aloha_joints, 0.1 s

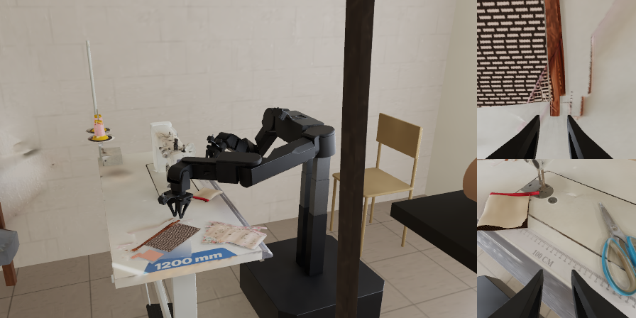R joints -7 41 3 -132 -52 -1 69, 480 -214 71, 69 45 -58, 55 -84 0, 30. L joints 82 -13 -84 49 86 72 -79, 731 173 29, 8 7 -99, 59 -81 -1, 29. Torso joints 160. Base. Camera 1056 1640 805, -35 -87 -34, -93 37 0
[1.429, -0.226, -1.465, 0.862, 1.495, 1.260, -1.383, 0.29, -0.127, 0.716, 0.057, -2.296, -0.904, -0.019, 1.212, 0.30, 0.160, 0.000, 0.000, 0.000]

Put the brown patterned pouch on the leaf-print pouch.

[1.447, -0.219, -1.501, 0.845, 1.605, 1.261, -1.331, 0.30, -0.127, 0.716, 0.057, -2.296, -0.904, -0.019, 1.212, 0.30, 0.160, 0.000, 0.000, 0.000]
